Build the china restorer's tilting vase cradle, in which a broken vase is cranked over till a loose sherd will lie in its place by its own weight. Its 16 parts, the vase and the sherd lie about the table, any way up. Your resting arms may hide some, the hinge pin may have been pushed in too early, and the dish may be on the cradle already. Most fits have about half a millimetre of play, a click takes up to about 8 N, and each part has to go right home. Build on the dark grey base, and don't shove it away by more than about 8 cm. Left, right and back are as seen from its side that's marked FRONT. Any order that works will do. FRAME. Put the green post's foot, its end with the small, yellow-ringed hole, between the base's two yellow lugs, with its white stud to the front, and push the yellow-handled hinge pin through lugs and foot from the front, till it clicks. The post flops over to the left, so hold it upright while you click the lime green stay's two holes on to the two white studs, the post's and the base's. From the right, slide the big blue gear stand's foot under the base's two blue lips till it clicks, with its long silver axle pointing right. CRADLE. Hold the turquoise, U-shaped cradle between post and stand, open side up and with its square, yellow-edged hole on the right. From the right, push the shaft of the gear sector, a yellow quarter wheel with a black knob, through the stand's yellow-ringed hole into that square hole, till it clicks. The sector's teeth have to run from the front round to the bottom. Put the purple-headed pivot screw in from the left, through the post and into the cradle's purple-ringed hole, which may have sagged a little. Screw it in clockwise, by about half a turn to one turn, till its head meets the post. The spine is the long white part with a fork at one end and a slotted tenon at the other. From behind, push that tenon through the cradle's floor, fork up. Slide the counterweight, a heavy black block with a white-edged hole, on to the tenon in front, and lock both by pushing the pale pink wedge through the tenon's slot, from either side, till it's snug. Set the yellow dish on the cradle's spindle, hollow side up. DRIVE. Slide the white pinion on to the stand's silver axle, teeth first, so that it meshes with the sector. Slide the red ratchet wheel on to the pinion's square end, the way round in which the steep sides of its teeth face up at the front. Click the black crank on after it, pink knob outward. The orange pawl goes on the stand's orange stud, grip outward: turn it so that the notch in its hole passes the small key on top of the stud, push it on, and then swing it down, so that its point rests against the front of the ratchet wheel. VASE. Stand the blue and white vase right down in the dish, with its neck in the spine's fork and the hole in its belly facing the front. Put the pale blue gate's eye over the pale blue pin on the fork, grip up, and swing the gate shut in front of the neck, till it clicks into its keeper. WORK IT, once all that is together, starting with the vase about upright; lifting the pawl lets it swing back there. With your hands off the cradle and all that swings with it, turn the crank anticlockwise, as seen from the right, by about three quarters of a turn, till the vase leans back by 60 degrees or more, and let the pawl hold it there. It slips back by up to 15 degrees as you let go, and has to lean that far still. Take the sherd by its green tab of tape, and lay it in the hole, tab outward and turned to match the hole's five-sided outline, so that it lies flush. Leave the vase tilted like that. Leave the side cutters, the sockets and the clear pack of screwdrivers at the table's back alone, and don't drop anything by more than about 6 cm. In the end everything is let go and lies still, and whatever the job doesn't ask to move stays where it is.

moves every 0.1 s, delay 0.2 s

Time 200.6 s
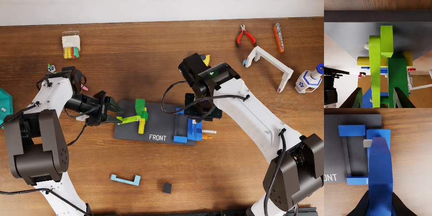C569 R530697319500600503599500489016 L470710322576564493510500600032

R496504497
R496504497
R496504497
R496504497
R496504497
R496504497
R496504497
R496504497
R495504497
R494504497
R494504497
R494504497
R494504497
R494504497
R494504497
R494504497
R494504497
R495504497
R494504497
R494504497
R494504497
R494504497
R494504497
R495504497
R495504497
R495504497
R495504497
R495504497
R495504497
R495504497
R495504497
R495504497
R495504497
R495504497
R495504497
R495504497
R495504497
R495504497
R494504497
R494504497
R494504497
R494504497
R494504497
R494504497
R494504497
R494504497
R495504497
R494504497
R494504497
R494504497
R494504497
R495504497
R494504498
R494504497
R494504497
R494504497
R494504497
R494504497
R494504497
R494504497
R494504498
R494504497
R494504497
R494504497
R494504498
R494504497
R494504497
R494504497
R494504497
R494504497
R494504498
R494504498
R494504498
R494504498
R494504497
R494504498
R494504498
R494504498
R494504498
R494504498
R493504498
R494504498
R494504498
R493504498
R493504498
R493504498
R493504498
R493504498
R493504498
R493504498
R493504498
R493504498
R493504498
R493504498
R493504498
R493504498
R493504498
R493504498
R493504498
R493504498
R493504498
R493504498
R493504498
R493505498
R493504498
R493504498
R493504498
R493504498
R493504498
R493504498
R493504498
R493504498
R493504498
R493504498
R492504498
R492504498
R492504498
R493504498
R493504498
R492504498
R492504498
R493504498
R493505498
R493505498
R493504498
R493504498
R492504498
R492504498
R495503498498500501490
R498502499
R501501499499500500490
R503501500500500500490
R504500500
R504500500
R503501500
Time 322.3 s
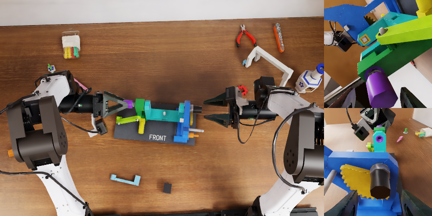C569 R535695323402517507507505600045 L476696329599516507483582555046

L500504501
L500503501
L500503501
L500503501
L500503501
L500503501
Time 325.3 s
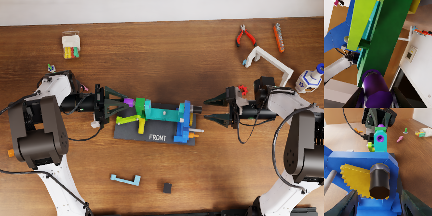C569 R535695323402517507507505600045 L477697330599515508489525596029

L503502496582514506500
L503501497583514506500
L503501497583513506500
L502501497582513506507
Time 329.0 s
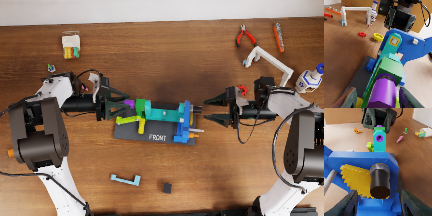C569 R535695323402517507507505600045 L478696331599514508513461409043

L500499499425490495500
L500500501424490495500
L500500501423489495500
L500500501423489495500
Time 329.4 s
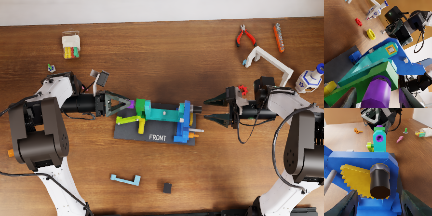C569 R535695323402517507507505600045 L478696331599513507515413454043

L500500500422489494500
L500499499422489494500
L500499499422489494500
L500499499422489494500
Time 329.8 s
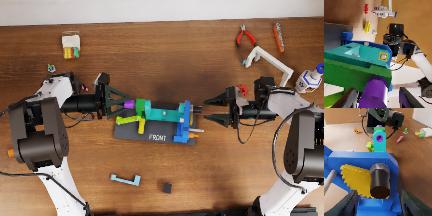C569 R535695323402517507507505600045 L478697331599513508511405528043

L500499499422489494500
L500499499422489494500
L500498499422489494500
L500498499422489494500
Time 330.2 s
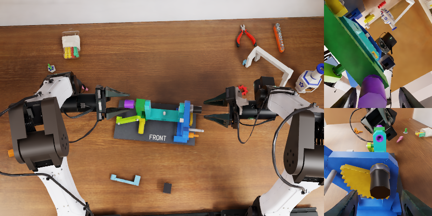C569 R535695323402517507507505600045 L478697330599513508500450587043

L500498499422489494500
L500498500422489494500
L500498500422489494500
L500498500422489494500
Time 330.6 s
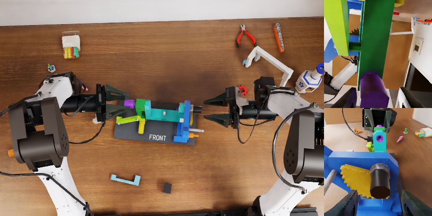C569 R535695323402517507507505600045 L478697330599514508489523597043

L500498500443492496500
L500498500465495497500
L500498500482497499500
L500498501490498499500
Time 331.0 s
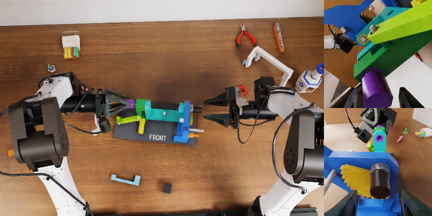C569 R535695323402517507507505600045 L478696330599514508484577562043

L500498500494499499500
L500498501496499500500
hold
hold
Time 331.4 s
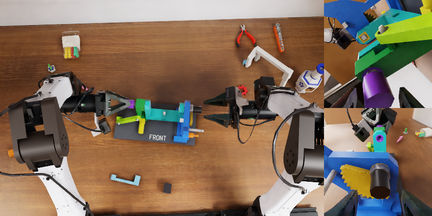C569 R535695323402517507507505600045 L478696330599514508484583553043

hold
hold
L500499501499500500495
L500499500499500500495
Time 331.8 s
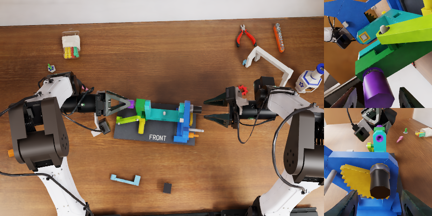C569 R535695323402517507507505600045 L478696330599514508484584552043

L500499500499500500494
L500500500499500500494
L500500500499500500494
L500500500499500500494
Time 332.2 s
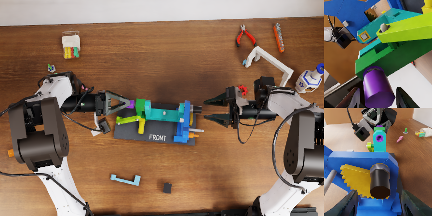C569 R535695323402517507507505600045 L478696330599514508484584552036

L500500500499500500494
L500500500499500500494
L500501500499500500494
L500501500500500500495
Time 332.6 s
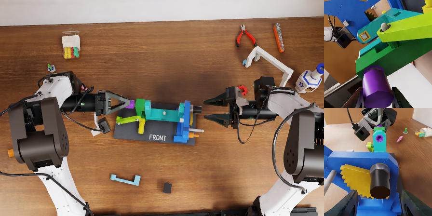C569 R535695323402517507507505600045 L478696330599514508484584552028

L500501500500500500495
L502501500500500500507
L504501500
L505501500521502501500
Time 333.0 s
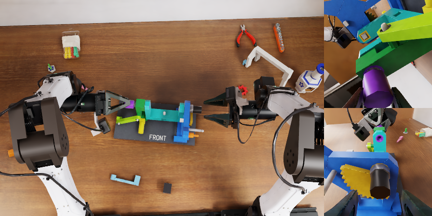C569 R535695323402517507507505600045 L478696330599514508484584552028

L505501500543505503500
L504501497560508504500
L504503496573511505500
L504504497582512507500
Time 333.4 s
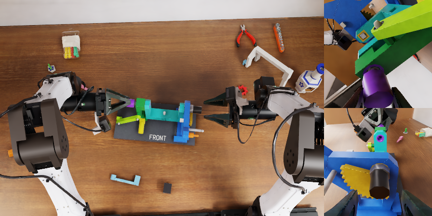C569 R535695323402517507507505600045 L478695331599514509484574565028

L504504498587512507500
L504505498589512507500
L504505499591513507500
L504505500592513508500
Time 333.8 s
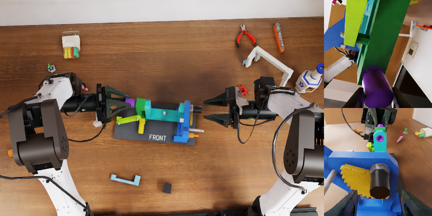C569 R535695323402517507507505600045 L478695330599513509488520597029

L504504501594513507500
L504503502595513506500
L503503503596513505500
L503500504596513503500
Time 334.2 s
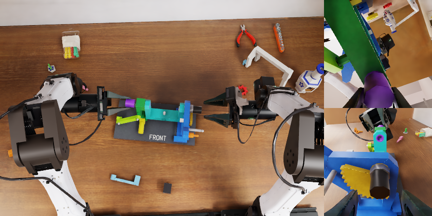C569 R535695323402517507507505600045 L479696329599515507502450587027

L502498503595512502507
L502498503595512502500
L502498503595512502500
L501498503597513503500
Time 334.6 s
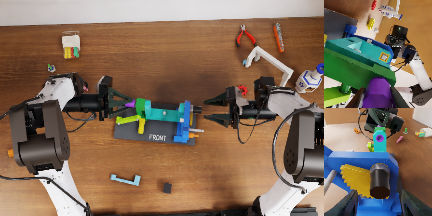C569 R535695323402517507507505600045 L480697330598516506514405529025

L501498503599513504500
L501498503602513505500
L501498504606514505500
L501498503586511504500
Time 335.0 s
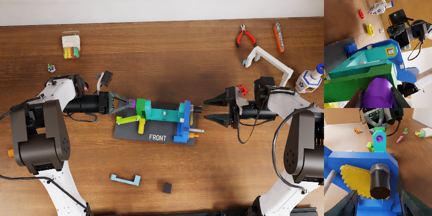C569 R535695323402517507507505600045 L480697330599515506516409463027

L500498504567508502500
L500498503548505501500
L500499503533503501500
L500499503524502500500
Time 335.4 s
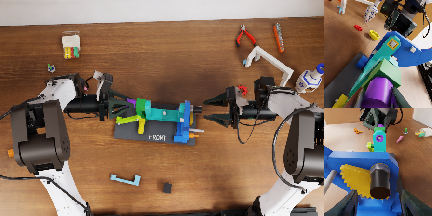C569 R535695323402517507507505600045 L480696330599515506514446417027

L500499503520501500500
L500499503518501500500
L500499503516501500500
L500499503516501500500
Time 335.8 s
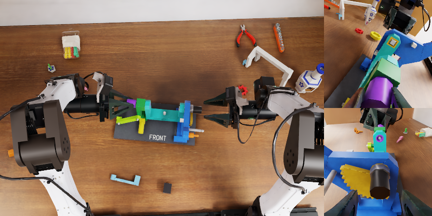C569 R535695323402517507507505600045 L480696330599515507513455412027

L500499503516501500500
L500499503516501500500
L500499503516501500500
L500499503515501500500
L499499502509501500500
L499499501503500500500
L499500502504500500517
L499500502505500500517
L499500502507500500509
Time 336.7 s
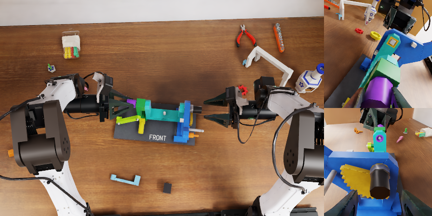C569 R535695323402517507507505600045 L480696330599515507513454412031

L499500502508500500500
L499500502508501500500
L499499501508501500500
L499500502489498499500
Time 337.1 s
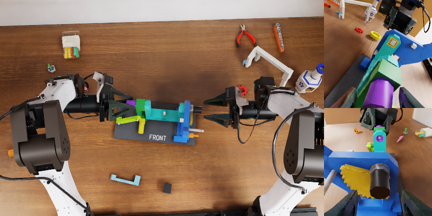C569 R535695323402517507507505600045 L480696330599515507513452413043

L499501501466494498500
L499501501447492496500
L499501499436490495500
L499501499433490495500
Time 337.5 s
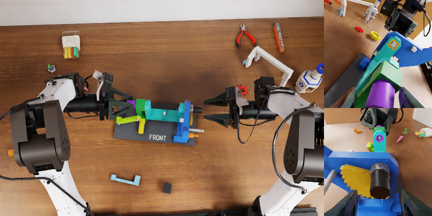C569 R535695323402517507507505600045 L480696331599515507515441421043

L500501499430489495500
L500501499429489495500
L500500497427489495500
L500500496427489495500
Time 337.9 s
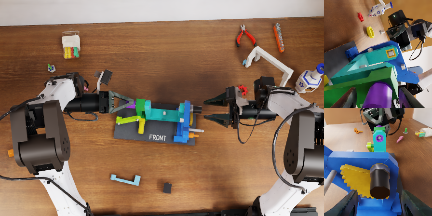C569 R535695323402517507507505600045 L480697331599515507516405474043

L500499496428489495500
L500499496428489495500
L500499496428490495500
L500499496428490495500
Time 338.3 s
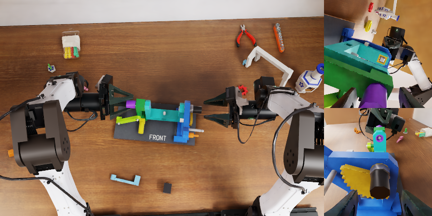C569 R535695323402517507507505600045 L480697331599515508510410543043

L500499497429490495500
L500500499449492496500
L500500499468495498500
L500500498483497498500
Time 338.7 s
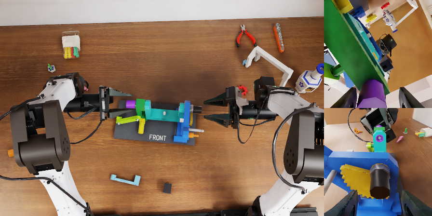C569 R535695323402517507507505600045 L480697330599515507500456590043

L500499498491498499500
L500499498495499499500
L500499497497500499500
L500499497
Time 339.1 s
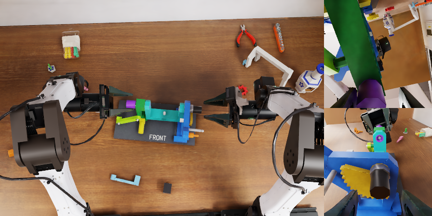C569 R535695323402517507507505600045 L480697331599515508496474597043

L500499498
hold
hold
L500500499500500500495
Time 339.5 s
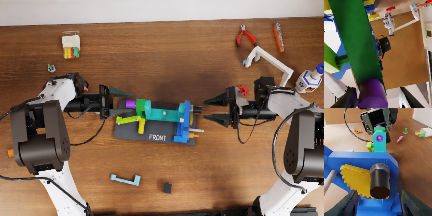C569 R535695323402517507507505600045 L480697330599515508496476597043

L500500500500500500495
L500500500500500500494
L500500500500499500494
L500500500500500500494
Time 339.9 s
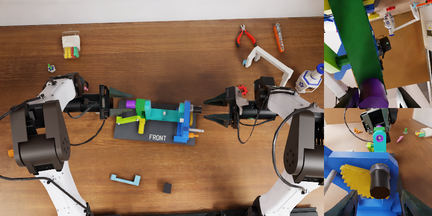C569 R535695323402517507507505600045 L480697330599515507496476597038

L500499499499500500494
L500499500500500500494
L500499501501500500494
L500499501501500500494
